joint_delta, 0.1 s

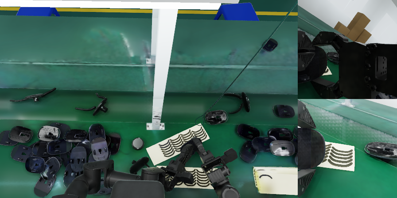R joints 36 -22 -24 -133 -112 25 -42, 382 -295 55, 74 24 -63, -51 -43 -75, 85. L joints -40 5 -91 -111 13 62 43, 352 -256 92, 81 -54 -24, -50 -42 -76, 6. Camera 57 -32 1223, 45 0 -89, 2 -100 1

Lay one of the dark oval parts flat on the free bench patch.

R501499499502500500502459 L500500500500500500500526
